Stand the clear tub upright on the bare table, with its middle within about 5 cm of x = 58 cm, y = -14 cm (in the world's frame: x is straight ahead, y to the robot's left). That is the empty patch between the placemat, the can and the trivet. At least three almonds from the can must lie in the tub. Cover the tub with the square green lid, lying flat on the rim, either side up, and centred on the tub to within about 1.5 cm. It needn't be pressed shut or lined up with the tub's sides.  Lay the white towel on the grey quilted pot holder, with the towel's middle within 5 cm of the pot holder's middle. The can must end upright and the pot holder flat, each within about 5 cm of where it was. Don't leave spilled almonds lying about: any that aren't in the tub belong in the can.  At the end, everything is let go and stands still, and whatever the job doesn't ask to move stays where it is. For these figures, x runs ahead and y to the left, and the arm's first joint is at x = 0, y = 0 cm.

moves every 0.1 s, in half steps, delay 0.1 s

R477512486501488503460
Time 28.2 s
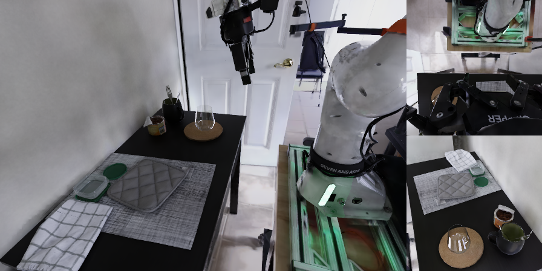C533 R526551394527596492470500405085e614467346

R454524472500476506460
R414546449501456511462
R383564426502440513472
R364576414501428515481
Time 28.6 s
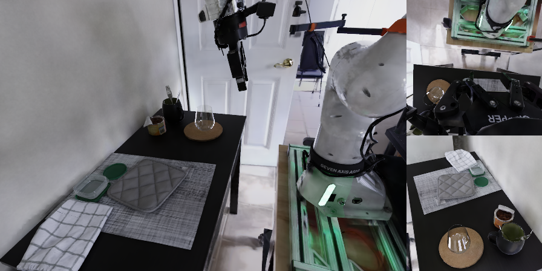C533 R519555390523597496481501402059e612466349

R356582407501422515490
R351584407501420515500
R350584407499420515500
R349584409499420515500
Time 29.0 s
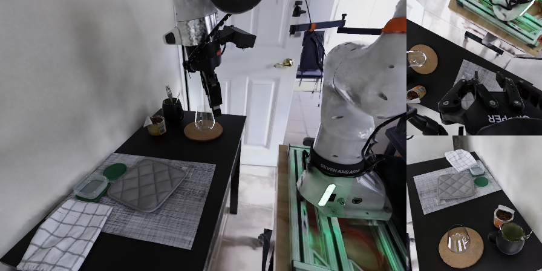C533 R498566377513599507520504402045e601461355

R348582410499420515500
R343580413502420513500
R341580414504420514500
R339580414506420515500
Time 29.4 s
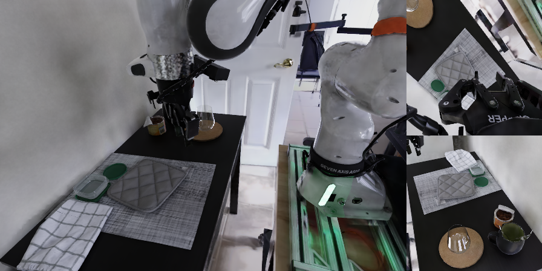C533 R477578363500600510555508417045e583457358

R337584413506420515500
R336584411506418515500
R334586410503418516500
R334590410503418516500
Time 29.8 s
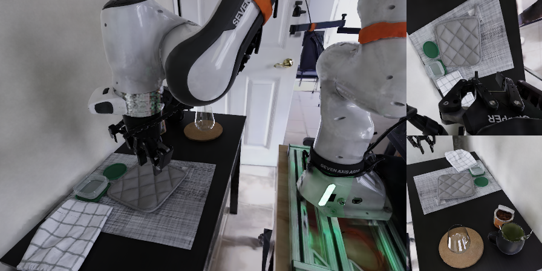C533 R456589350487599510582516446045e560459358

R333592412503418516500
R343600421504436514500
R350604430503452509500
R374598446502472507500
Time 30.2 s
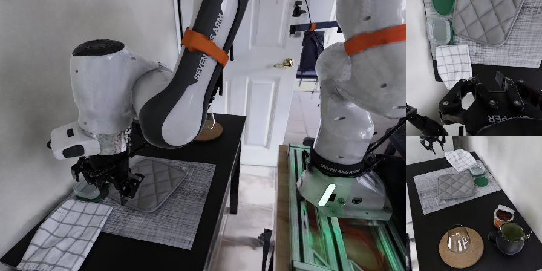C533 R435602338477597505595523478045e538467356

R391588460503482505500
R423558477503490503500
R447530489503494503500
R466506495503496505500
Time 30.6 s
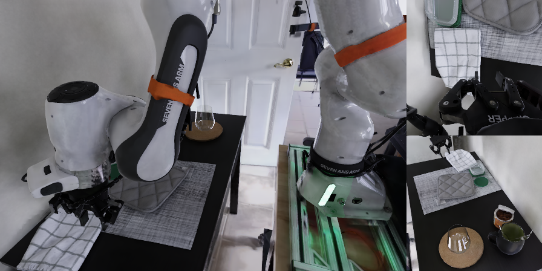C533 R423615331476597503596524486045e522477355

R477494501503496505500
R482490503503496503500
R487492502503496503500
R489494501
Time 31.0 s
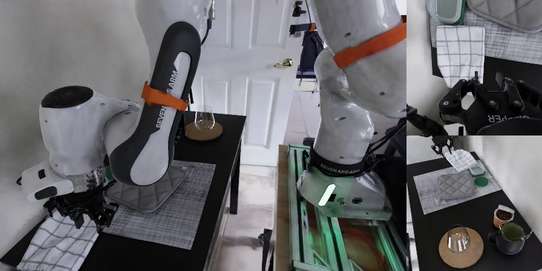C533 R421615331475597503596525487045e520479354

R496498501
hold
hold
hold
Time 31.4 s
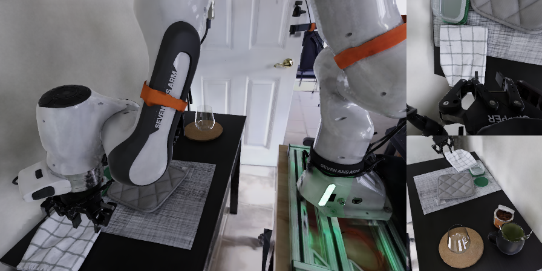C533 R420615331475597503596526488045e520479354

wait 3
R491526501500498500500
R485552501500496500500
R476574503
R470586501
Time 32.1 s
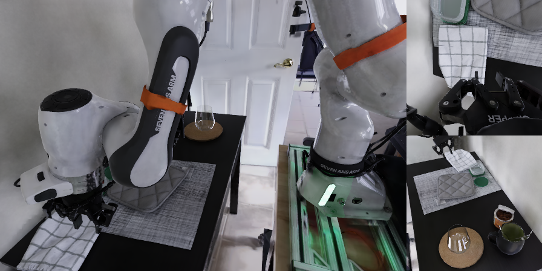C533 R419618332475597504596525489045e519481354

R471576499
R474560496
R477542494
R479530493
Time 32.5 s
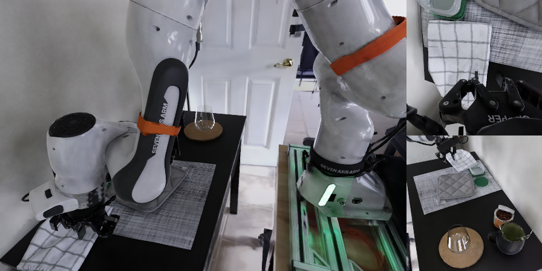C533 R417629332475597503596525491045e512488353

R485516495
R489508496
R490504497
R493504496
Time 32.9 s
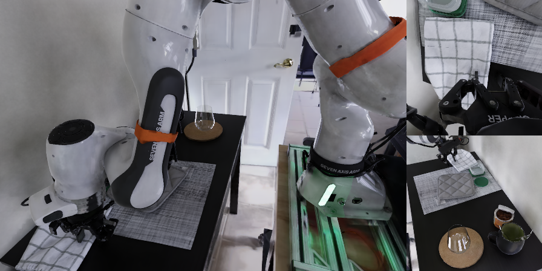C533 R416631332475597503596525491045e511490353

R493506496497500501460
R495506496497500501460
R499506497497500501460
R504508499498502499467
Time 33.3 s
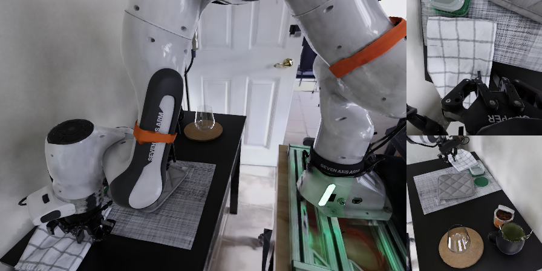C533 R414631332474596503596527491028e510491353

R511510499499502497477
R507508498499502497486
R506506500499502497489
R506506500501502498489
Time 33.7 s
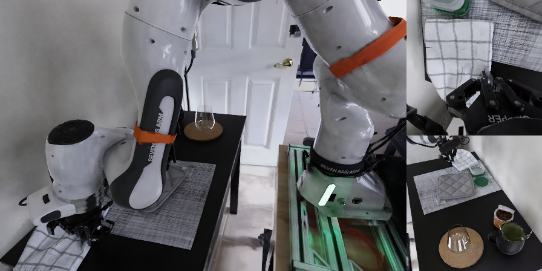C533 R414631332474596503596526491011e510491352

R503498499501500517489
R498492499503500535490
R496480501504500539490
R494468500505500535490
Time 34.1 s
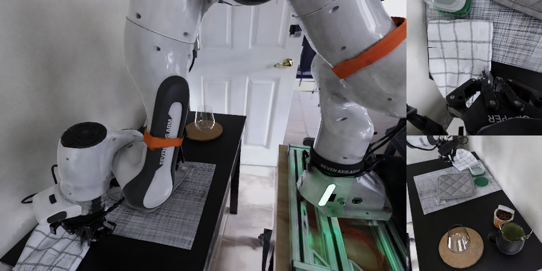C533 R413631332465594503593535491010e511491348

R492446499503502522490
R489426501502502513490
R491406503499502508490
R495392509
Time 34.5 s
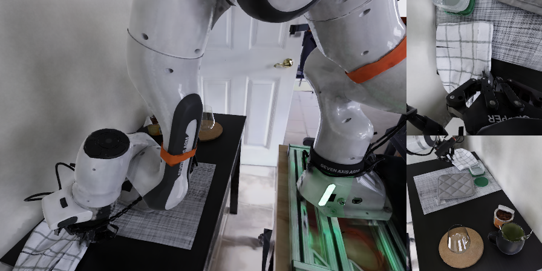C533 R413629331455589505589545492010e513491337

R502406513
R510428514
R515448513
R515462511
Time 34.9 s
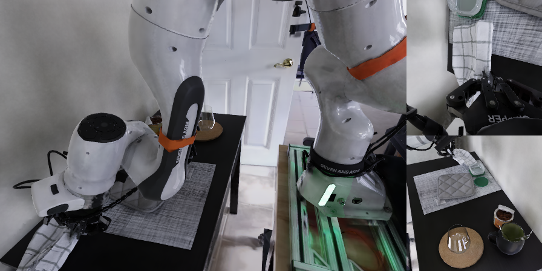C533 R411620331452588504587548492010e516487338

R513468511
R511468510
R508466507
R505470504
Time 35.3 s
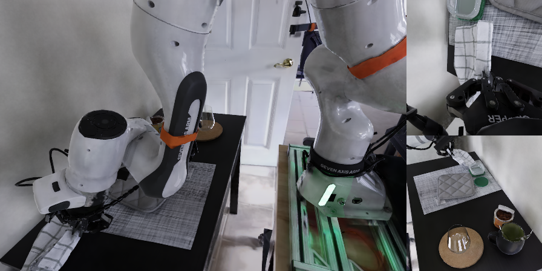C533 R412619332453588505588547491010e517485339

R504480501
R502492501
hold
R496506499
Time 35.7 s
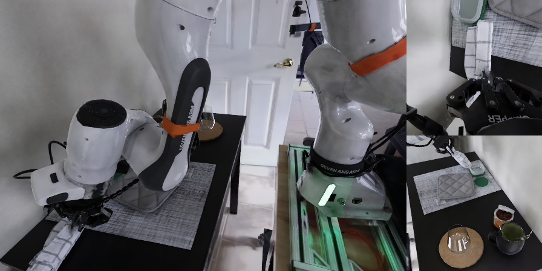C533 R413615332453588505588547491010e520482341

R494506498
R494506498
R494506500
R494506500
R494506500
R494506500
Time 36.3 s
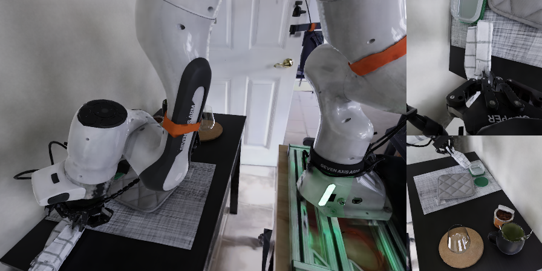C533 R413615332453588505588547491010e520482341

R494504500
R492504499
R492502498
R492500498
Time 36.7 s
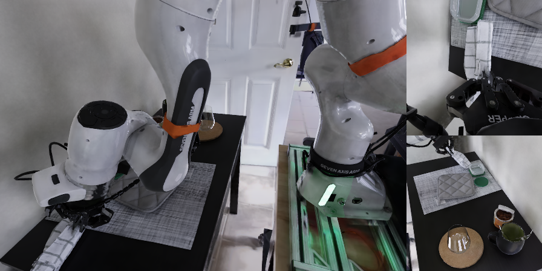C533 R413616332454588505588547492010e519483341

R496500499
hold
hold
hold
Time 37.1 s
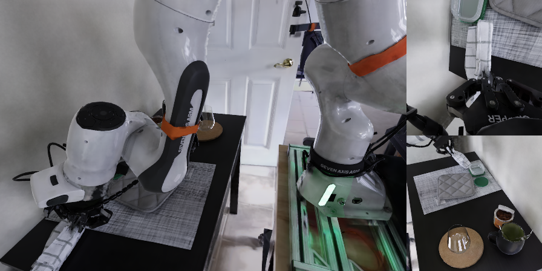C533 R413616332453588505588547492010e519483341

hold
R514472496499500496490
R528446492497500489490
R545414490497500482490
R561386493499500479490
R572382530499504477490
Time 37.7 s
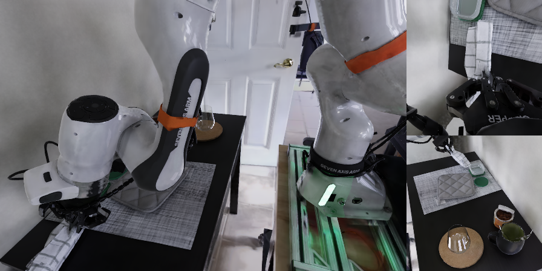C533 R413612330457590503590543490010e521480346

R582394565498508474490
R579428612498514474490
R571458643499518477490
R562480657499520479490
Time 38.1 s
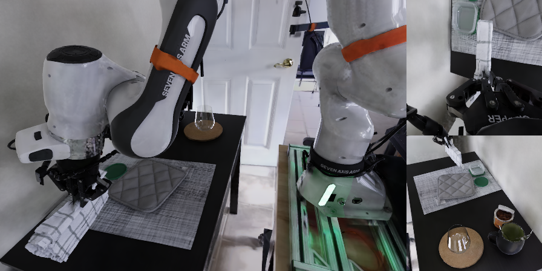C533 R419598340467594504593533483010e531471355

R558490658498520480490
R554490650496520480490
R551488645496520480490
R553490639494522479490
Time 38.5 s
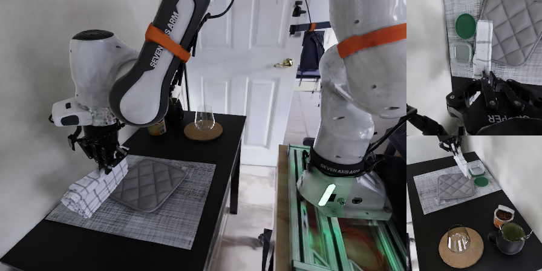C533 R424598366476597506593525472010e534468363

R553492635494524479490
R569518590495518484490
R586544547497510489490
R602568496499504491490
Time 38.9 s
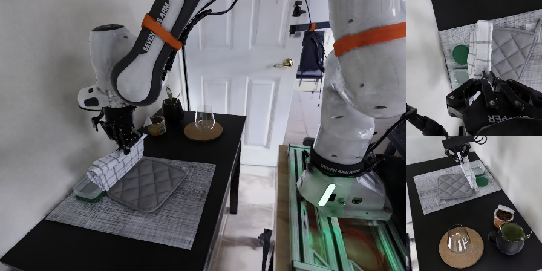C533 R431599386485599506590516460010e535468368

R609582464
R606584453
R604584452
R594578457
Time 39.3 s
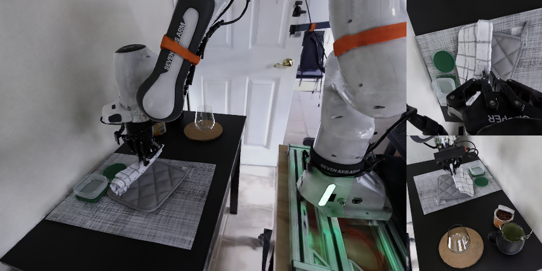C533 R445612383488599505590513459010e535468368

R586572461
R569556470
R554544476
R535526484
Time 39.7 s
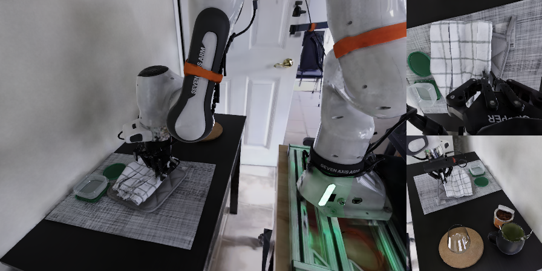C533 R456623378488599505591513459009e533470367

R520510490
R513500494501500503529
R510496495501500503529
R510496495502500501528
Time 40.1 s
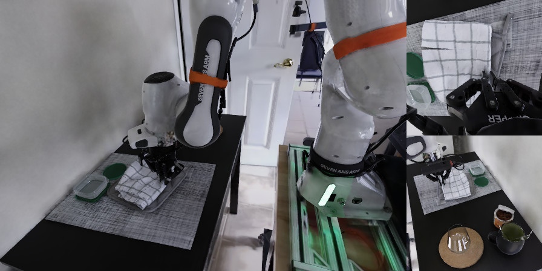C533 R458625377488599505590513459014e531470367

R510496495502500501519
R510496495502500501510
R508496494
R506494496
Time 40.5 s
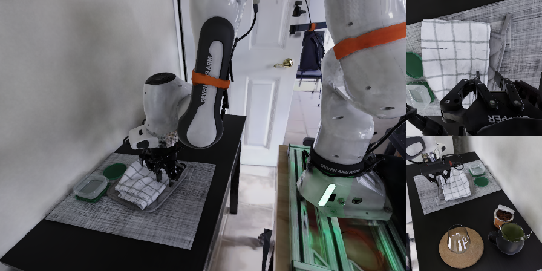C533 R459625377488599506590514460038e531470367

R504494499
R502492501
R501494503
R501496503
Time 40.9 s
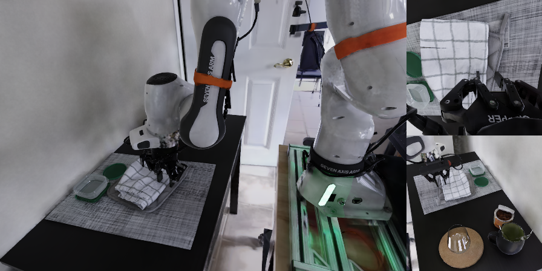C533 R459625377487599506590514460038e532470366

hold
hold
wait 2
R500472500
R500442500
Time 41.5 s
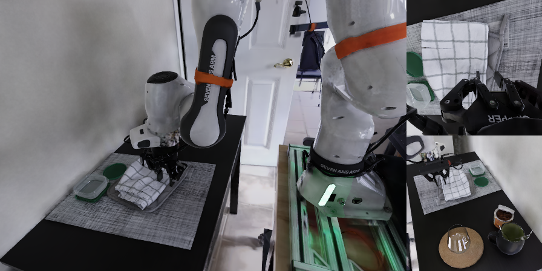C533 R459624377487599506590514460038e533469366

R470412496499498496500
R439390493496496492500
R390412489495490490500
R351442485494486487500
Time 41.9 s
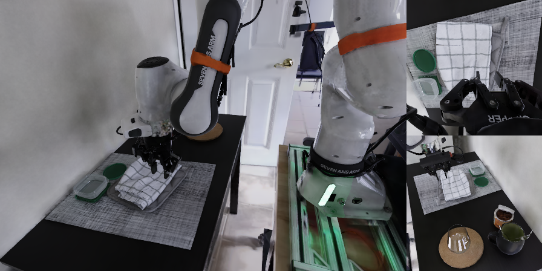C533 R454613376488599507591514460038e538466366

R329480482492482487500
R313510479490482484500
R309530478489482482500
R309538478487484481500
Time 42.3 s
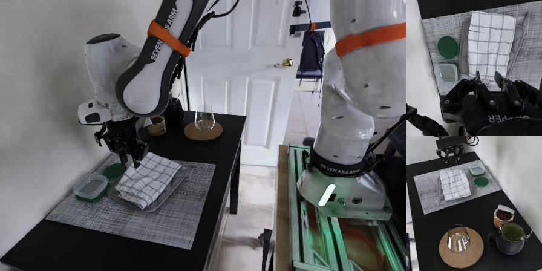C533 R433603375492599506594510466038e533469366

R334540479486486485500
R361538480487488487500
R406536484488490492500
R442530485490494492500
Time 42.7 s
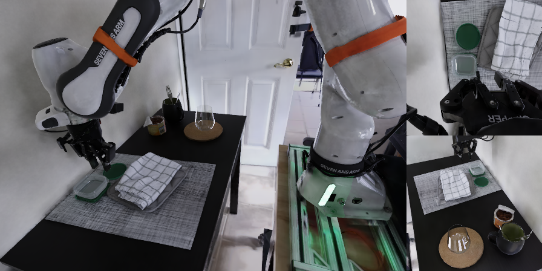C533 R413605374497600505596504471038e519480367

R467526485489496494500
R480520485489496494500
R487518483490496497500
R489518484490496497500
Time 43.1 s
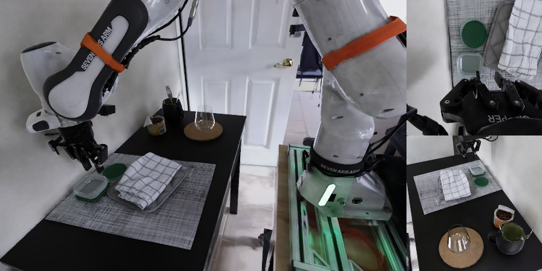C533 R408606374499600504596502472038e515485368

R490516486490496497500
R492514493494498498500
R494508500
hold
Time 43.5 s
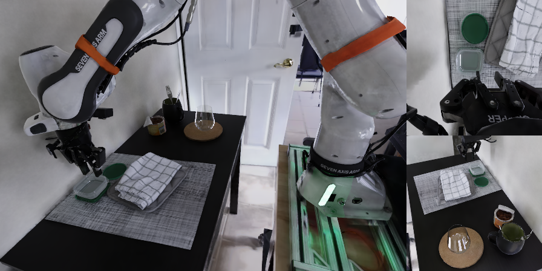C533 R407608372500600500596500473038e513487369

hold
R503496499
R505496497
R504496499
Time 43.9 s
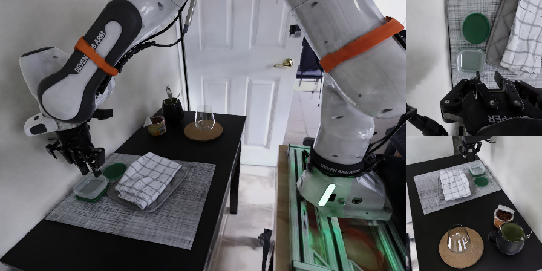C533 R406609372500600500596500473038e513488369

R504496499
R506496500
R506496500
R506496500
R506496500
R503524509
R503550518500504500500
R502576520
R495594522
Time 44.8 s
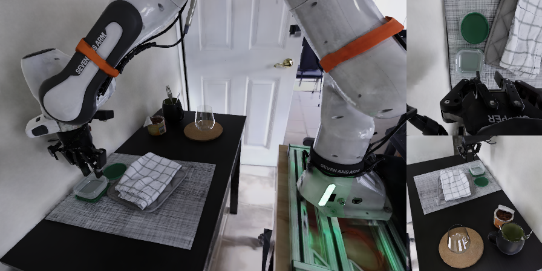C533 R408611372501600500596499473038e512489369

R488596517
R484590511
R480564508
R479538508
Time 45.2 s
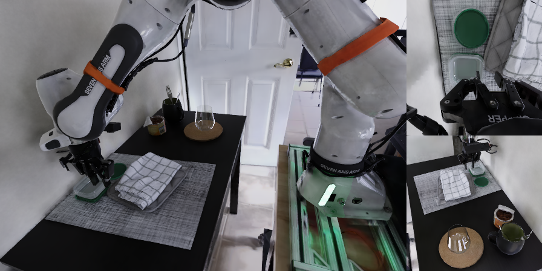C533 R410622373503600499596497472038e509493371

R476520509503502505500
R476510509503502505500
R478510510503502505462
R480514508503502505462
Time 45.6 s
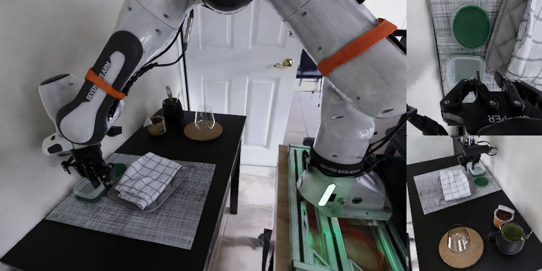C533 R409624373502600499596497472037e508495371

R483516507503500505464
R488514504503500503474
R492510504504500501483
R495504503502500501492
